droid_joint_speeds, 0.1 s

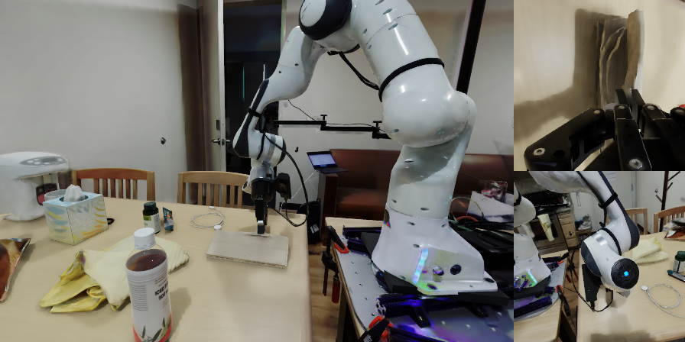R joints -44 31 6 -129 33 117 -63, 352 -124 51, -9 75 -66, 7 66 74, 9. Camera 272 507 390, 15 -96 -23, -99 -15 1

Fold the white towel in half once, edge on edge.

[0.00, 0.00, 0.01, 0.01, 0.00, 0.00, 0.01, 1.00]
